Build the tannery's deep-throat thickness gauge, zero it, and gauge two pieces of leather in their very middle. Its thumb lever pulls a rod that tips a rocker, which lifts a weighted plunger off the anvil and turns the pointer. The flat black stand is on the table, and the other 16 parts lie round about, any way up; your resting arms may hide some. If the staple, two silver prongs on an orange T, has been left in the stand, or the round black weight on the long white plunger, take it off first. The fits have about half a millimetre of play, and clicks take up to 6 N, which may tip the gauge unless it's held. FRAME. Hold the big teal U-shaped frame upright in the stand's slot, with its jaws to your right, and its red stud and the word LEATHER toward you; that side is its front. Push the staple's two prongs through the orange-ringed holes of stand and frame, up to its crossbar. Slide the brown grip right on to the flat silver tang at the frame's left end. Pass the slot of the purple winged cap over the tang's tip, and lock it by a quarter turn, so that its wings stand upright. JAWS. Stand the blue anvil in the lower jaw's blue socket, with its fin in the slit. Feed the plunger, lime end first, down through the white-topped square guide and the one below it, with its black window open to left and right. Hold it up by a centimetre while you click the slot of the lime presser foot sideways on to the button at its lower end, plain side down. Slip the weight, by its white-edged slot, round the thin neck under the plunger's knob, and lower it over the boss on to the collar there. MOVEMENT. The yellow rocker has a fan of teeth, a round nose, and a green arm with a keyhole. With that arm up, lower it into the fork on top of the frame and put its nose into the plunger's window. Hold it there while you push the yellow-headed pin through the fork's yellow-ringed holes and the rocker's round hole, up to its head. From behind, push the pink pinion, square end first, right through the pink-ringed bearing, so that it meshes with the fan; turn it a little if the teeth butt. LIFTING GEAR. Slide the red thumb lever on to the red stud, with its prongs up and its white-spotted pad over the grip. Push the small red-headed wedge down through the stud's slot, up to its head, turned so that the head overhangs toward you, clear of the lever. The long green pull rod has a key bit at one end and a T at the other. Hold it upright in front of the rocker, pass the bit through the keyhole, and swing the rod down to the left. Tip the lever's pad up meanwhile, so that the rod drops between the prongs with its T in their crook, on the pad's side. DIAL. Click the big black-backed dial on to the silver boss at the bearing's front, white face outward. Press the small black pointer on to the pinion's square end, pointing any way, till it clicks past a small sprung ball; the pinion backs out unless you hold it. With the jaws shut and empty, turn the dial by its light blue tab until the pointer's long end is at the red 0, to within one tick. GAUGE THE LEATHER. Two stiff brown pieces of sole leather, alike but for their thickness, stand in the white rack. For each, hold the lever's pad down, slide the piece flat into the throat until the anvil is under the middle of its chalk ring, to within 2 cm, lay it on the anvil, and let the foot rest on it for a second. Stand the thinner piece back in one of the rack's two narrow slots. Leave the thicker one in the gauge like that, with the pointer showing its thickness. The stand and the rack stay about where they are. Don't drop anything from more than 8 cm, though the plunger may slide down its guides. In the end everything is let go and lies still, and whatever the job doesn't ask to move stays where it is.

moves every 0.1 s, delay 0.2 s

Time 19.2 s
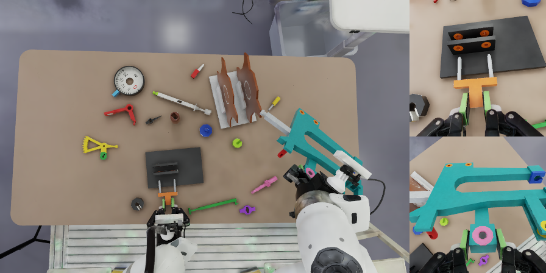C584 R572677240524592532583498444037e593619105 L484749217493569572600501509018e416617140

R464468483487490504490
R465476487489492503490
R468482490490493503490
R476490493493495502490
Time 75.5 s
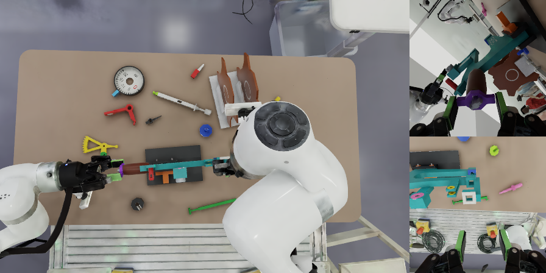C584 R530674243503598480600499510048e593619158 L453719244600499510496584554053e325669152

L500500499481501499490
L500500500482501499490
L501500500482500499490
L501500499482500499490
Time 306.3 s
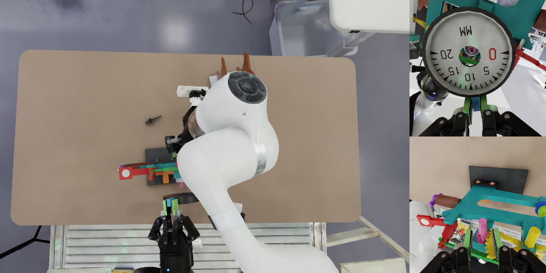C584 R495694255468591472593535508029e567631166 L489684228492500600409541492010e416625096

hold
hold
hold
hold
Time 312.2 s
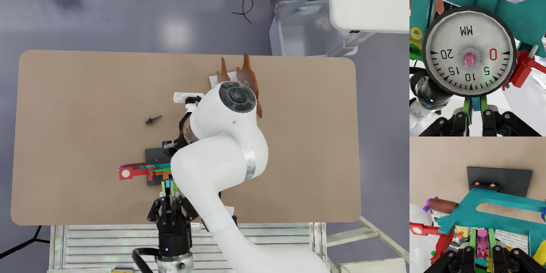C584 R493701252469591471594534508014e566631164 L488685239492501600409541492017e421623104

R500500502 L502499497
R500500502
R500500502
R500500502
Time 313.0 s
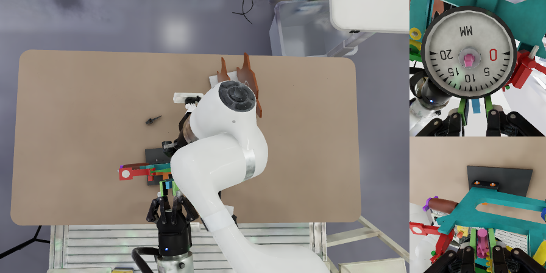C584 R493701253469591471594534508014e566631164 L488685238492501600409541492022e420623103

L501500491
L501500483
L498496478499499498500
L494494479498497497500
L489491487494495493500
L486489491492494490500
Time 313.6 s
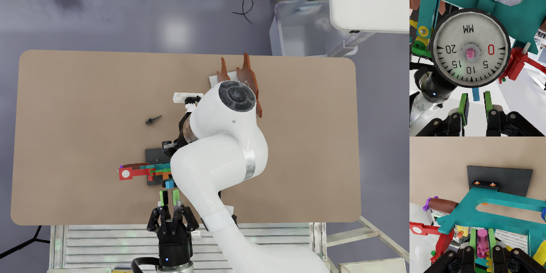C584 R493701253469591472594534508014e566631164 L488684230490503599410543490022e416624098

L480484497490493489510
L478483498490492488510
L477483499489491487508
L478483499489491488500
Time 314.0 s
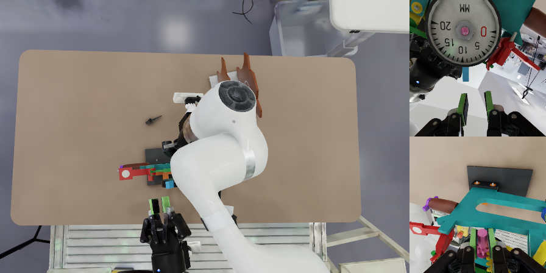C584 R493701253469591472594534508014e566631164 L481679228482515597419554477027e409625094

L478482500488491488500
L478482500488491488500
L476485503488492489500
L475488505488491489500
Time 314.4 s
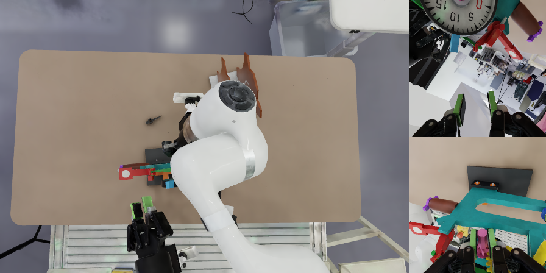C584 R493701253469591472594534508014e566631164 L472672228474535590435563457032e401625093

L474496510488491489500
L476499514488491489500
L479507519488491489500
L481510520487491490500
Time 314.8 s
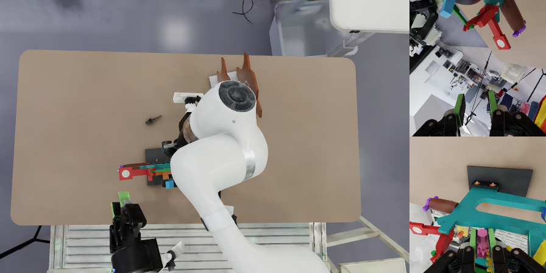C584 R493701253469591472594534508014e566631164 L459669232470557577456563436032e396623096

L483513521487491490500
L485515522488490490500
L487518523488490490500
L488519523488490490500
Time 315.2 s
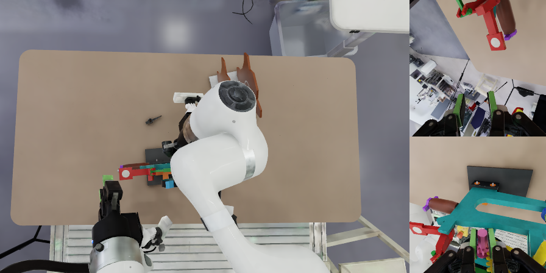C584 R493701253469591472594534508014e566631164 L451674240471575560476555420032e397619106

L489519524488490490500
L489520524488490490500
L491522524488490490500
L490523524488490491500
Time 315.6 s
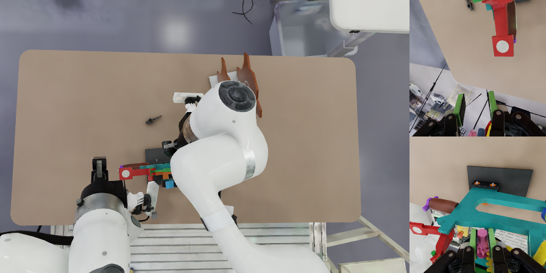C584 R493701253469591472594534508014e566631164 L446684250476588541497542409032e400616120

L494512515493494495500
L496512515494494495500
L494516517492491492500
L492517519492493494500
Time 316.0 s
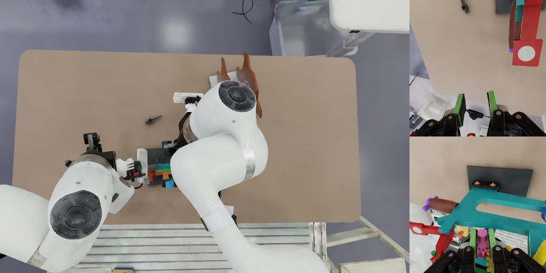C584 R493701253469591472594534508014e566631164 L443691256481594527511530405032e403615133

L493518522493493494500
L497517517493491493500
L493516518494492494500
L493521523494493495500
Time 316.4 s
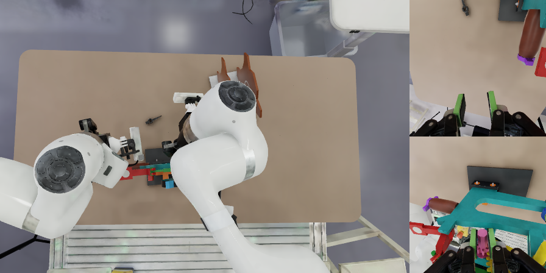C584 R493701253469591472594534508014e566631164 L440699263489598514526516405032e404616144

L499522520494491494500
L497521520494491494500
L498523522496494495500
L504523520497495496500
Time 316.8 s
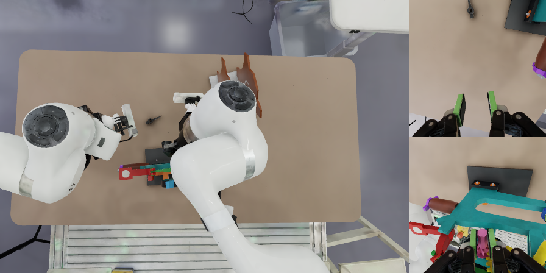C584 R493701253469591472594534508014e566631164 L437710272496600504539505408032e406619156

L505523519497495497500
L507525519499497499500
L512525518
L513522513
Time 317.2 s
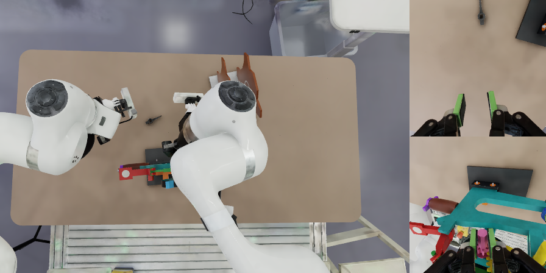C584 R493701253469591472594534508014e566631164 L439720279501600500544499410032e407623167

L515522511
L519520510
L520519508
L523518506
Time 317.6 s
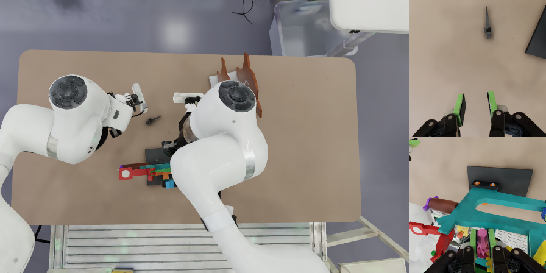C584 R493701253469591472594534508014e566631164 L446729283501600500544500410032e410627174

L523516504
L526515502
L517511503
L511507504
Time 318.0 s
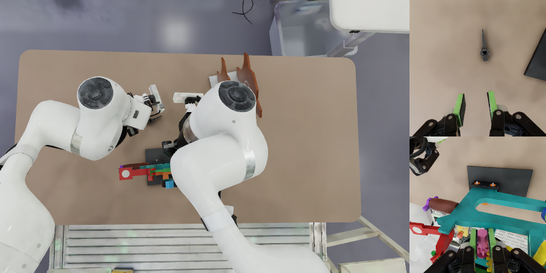C584 R493701253469591472594534508014e566631164 L457737284501600500544500410032e413631179

L510506503
L513508501
L511508502
L506505503
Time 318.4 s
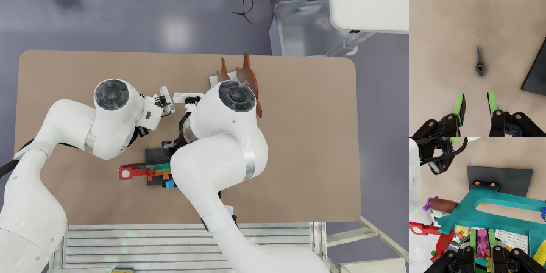C584 R493701253469591472594534508014e566631164 L463740284501600500544500410032e415633181

L503502503
L504503502
L505503502
L506504502
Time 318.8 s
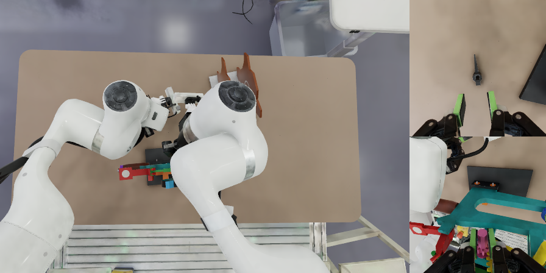C584 R493701253469591472594534508014e566631164 L465741284501600500544500410032e416635183

L506504503
L503503503
L501501503
L499500502
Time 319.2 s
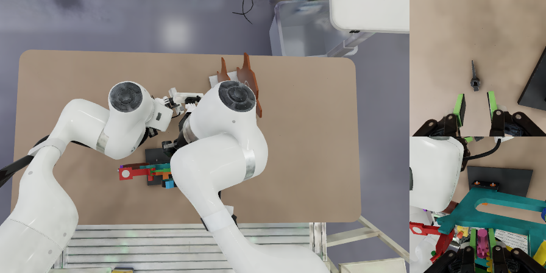C584 R493701253469591472594534508014e566631164 L468743284500600500544500410032e417636183

L499499502
hold
hold
hold
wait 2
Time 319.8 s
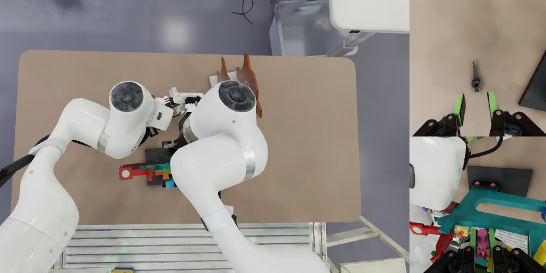C584 R493701253469591472594534508014e566631164 L467743285500600500544500410032e417636184

hold
L500510501
L500517501
L500517500
L500511500
L499507500
L499509500
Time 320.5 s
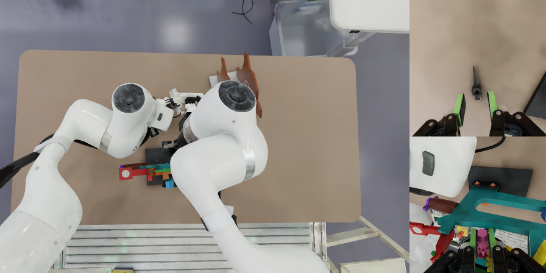C584 R493701253469591472594534508014e566631164 L467749285500600500544500410032e417638186

L500510500
L500505500
L500504500
L500505500
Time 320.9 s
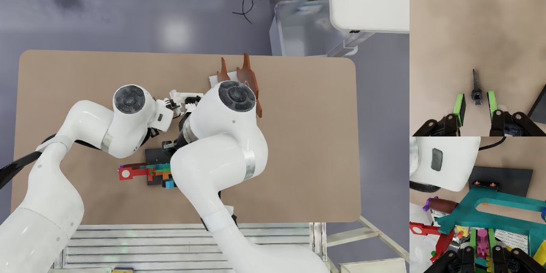C584 R493701253469591472594534508014e566631164 L467752285500600500544500410032e418639187

L500508500
L500506500
L500502500
L500500500
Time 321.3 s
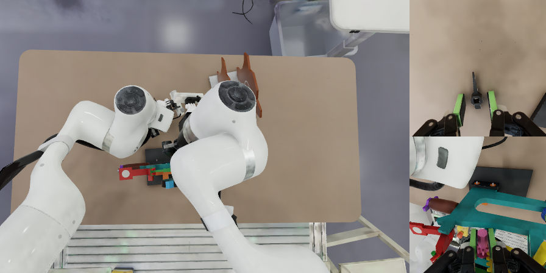C584 R493701253469591472594534508014e566631164 L467754285500600500544500410032e418639187

L499500499500500500468
L499500499500500500468
L499500499500500500471
L500500500500500500480
